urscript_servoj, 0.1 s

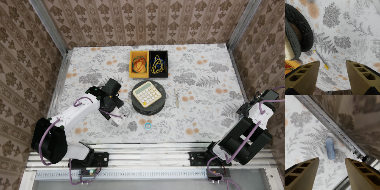R joints -43 76 46 -38 0 -1, 195 -517 76, 23 -28 -93, -72 -69 3, 57. L joints -30 79 55 -56 1 104, 231 173 95, 17 -11 -98, -70 69 -20, 62. Camera -160 3 952, 49 3 -87, 0 -100 -3
servoj([-0.7570, 1.3324, 0.8098, -0.6678, 0.0054, -0.0111]) # right
rq_move(98) # right
servoj([-0.5235, 1.3729, 0.9683, -0.9775, 0.0208, 1.8124]) # left
rq_move(85) # left

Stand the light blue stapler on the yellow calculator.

servoj([-0.7693, 1.3337, 0.7793, -0.6387, -0.0301, -0.0201]) # right
rq_move(95) # right
servoj([-0.5251, 1.3648, 0.9558, -0.9662, 0.0286, 1.8109]) # left
